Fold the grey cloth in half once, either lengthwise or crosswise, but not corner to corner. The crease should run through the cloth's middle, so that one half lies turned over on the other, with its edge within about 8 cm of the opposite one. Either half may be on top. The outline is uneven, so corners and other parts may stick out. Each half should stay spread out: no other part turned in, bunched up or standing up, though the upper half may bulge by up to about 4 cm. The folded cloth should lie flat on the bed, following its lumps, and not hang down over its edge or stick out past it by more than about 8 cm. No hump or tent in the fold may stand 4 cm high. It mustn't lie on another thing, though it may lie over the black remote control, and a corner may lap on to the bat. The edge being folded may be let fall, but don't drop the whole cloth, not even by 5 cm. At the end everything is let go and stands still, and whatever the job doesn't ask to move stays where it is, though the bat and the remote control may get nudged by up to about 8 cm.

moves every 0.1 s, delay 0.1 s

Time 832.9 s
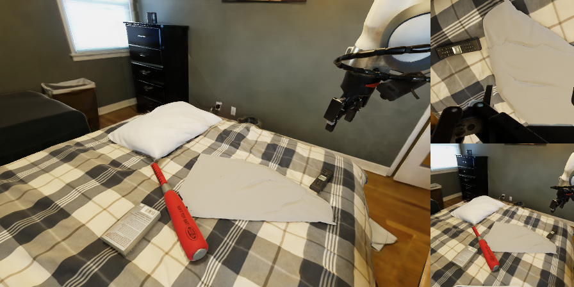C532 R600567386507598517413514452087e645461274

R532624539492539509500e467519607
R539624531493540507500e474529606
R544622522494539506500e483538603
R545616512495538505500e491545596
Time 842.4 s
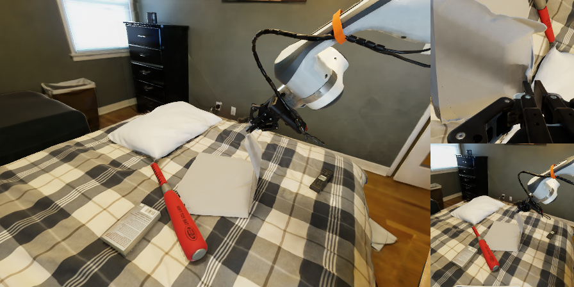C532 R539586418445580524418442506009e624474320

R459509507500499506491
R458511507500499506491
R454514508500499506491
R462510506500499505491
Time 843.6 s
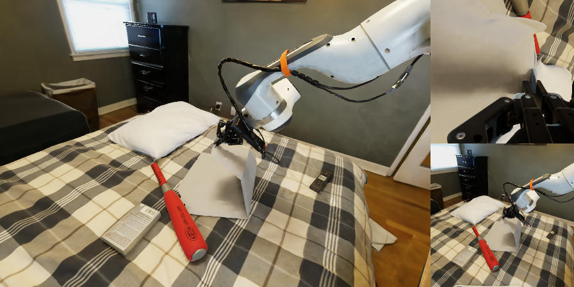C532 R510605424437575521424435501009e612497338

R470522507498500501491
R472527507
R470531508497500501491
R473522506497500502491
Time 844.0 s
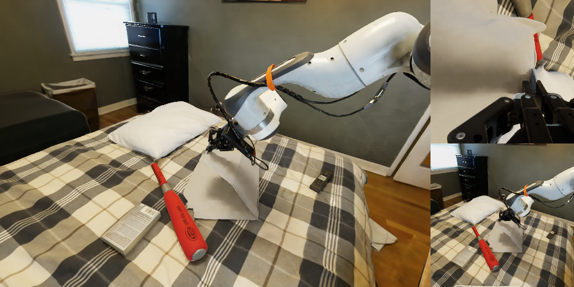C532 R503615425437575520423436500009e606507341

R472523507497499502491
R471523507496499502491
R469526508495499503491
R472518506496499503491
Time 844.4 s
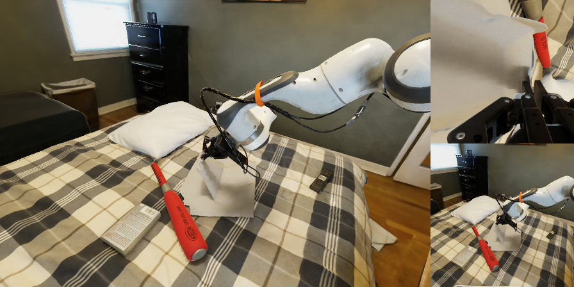C532 R498626427437575518423436499009e601518344

R472522506495499503491
R473524506494499502491
R474525506494499502491
R476522505495500502491
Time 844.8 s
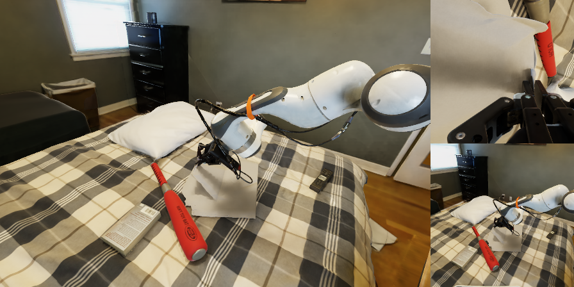C532 R492635428436575515424435499009e597529344

R478518505495500502491
R480513504495500502491
R482508504495500502491
R484505503496500502491
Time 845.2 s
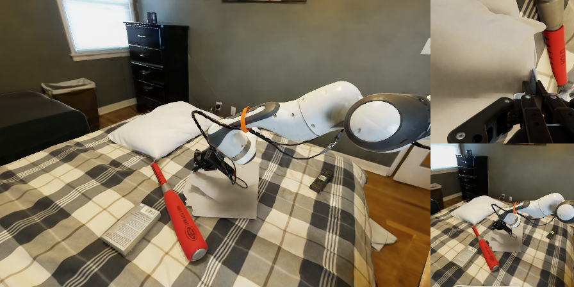C532 R488644429435575512424435500009e594541343

R486505502496500502491
R487505500497500501491
R489506500497500501491
R489507499497500501491
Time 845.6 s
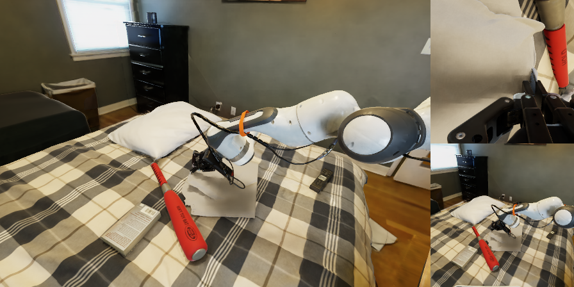C532 R486646430435575510425434500009e593546343

R490507499497500501491
R491504499497501501491
R492501499497501501491
R493499498
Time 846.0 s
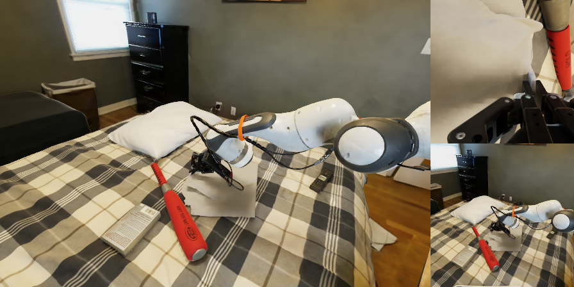C532 R485649430434575510425434501009e593551342

R494497498
R494497497
R494496497
R495496497
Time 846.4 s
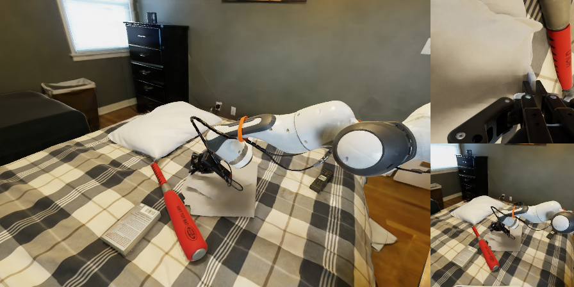C532 R485649431434574510425434501009e592553341

R495497497
R497497497
R499497498
R500498499
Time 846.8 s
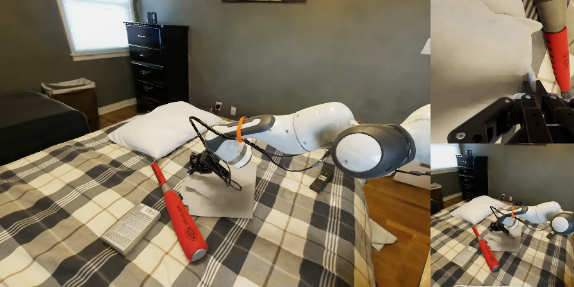C532 R484649430434574509425433502009e592553341

R501498500
R501498500
R501498500
R501498500
R501498500
R501498500
R501498500
R501498500
R501498500
R501499500500500499523
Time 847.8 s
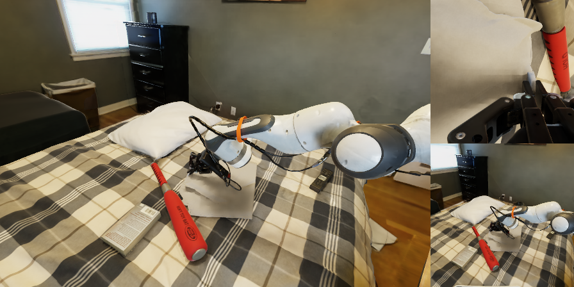C532 R483648430434574509426433503009e592553341

R501499500500500499523
R501499500500500499523
R501500500500499499514
hold
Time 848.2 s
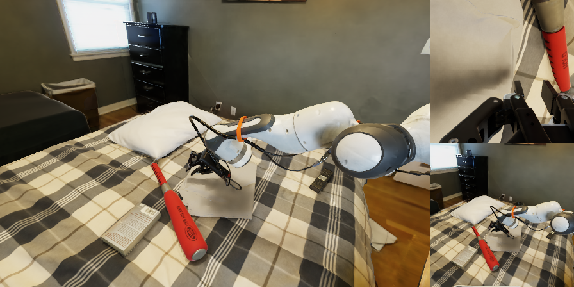C532 R483648430434575508425433503030e592553341

hold
hold
hold
hold
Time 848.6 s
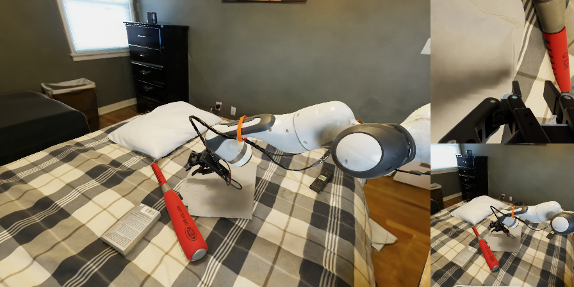C532 R484648430434575508425434503032e592553341

hold
hold
hold
R511480501500500500518
R521460503500500500518
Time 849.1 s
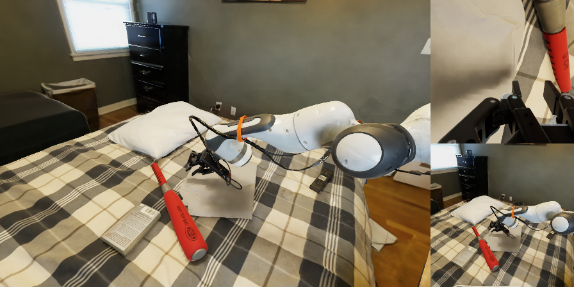C532 R484648430434575508425434503034e592551341

R537445504500501500534
R549437503500500501524
R559439497500499501534
R565446492500498500525
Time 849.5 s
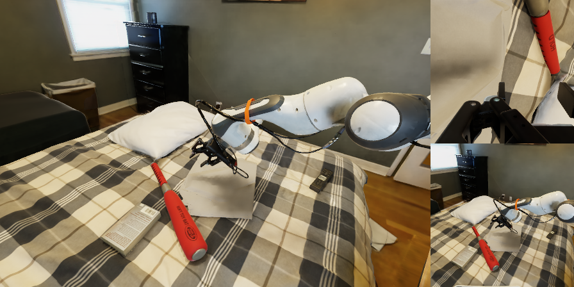C532 R492634435434575509425434504067e597537345

R549464486501498500516
R530481482501498500507
R511493481
R500499483
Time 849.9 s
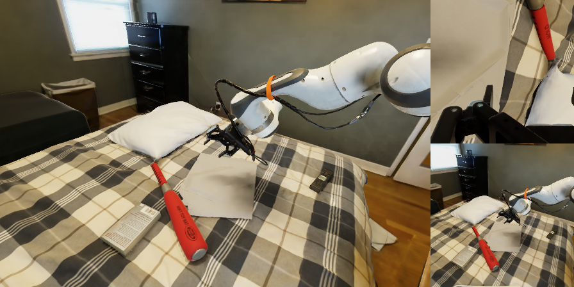C532 R506623436435575508425434505087e607520348

R496500489503499501500
R496498494503499502500
R497496497503499501500
R499496500
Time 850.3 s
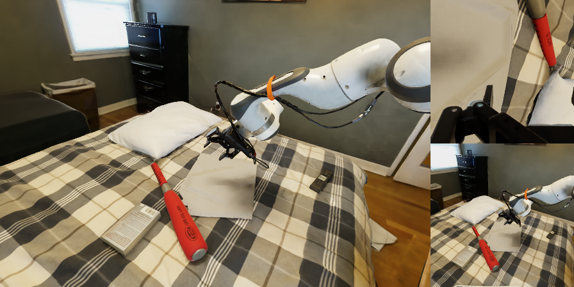C532 R506624432435575507425434504087e608517347

R500496502
R500498502
hold
hold
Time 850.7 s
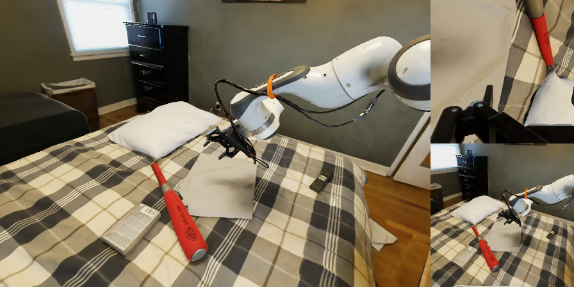C532 R506623432434575508425434502087e608516347

hold
hold
hold
hold
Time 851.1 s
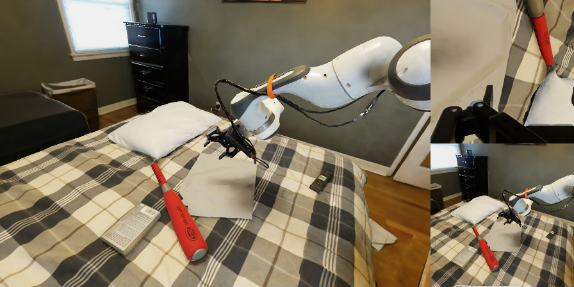C532 R506623432434575508425434502087e608516347

hold
hold
hold
hold
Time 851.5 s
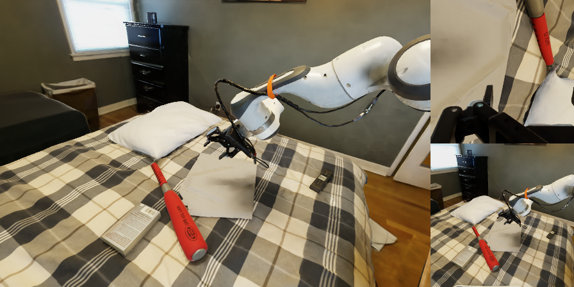C532 R506623432434575508425434502087e608516347

hold
hold
hold
hold
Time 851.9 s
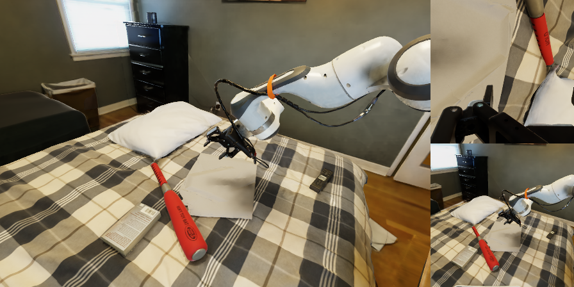C532 R506623432434575508425434502087e608516347

done
